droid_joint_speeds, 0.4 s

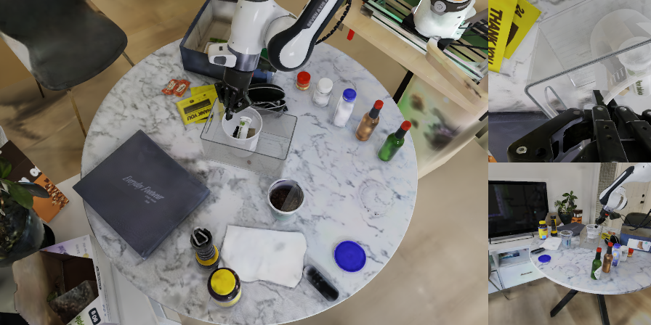R joints -19 48 6 -89 26 158 -45, 759 -181 130, 40 11 -91, -11 99 8, 5. Camera 1135 309 1049, -30 -34 -89, -74 67 0

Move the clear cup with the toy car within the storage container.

[0.02, 0.00, -0.02, 0.00, 0.02, -0.01, -0.01, 1.00]
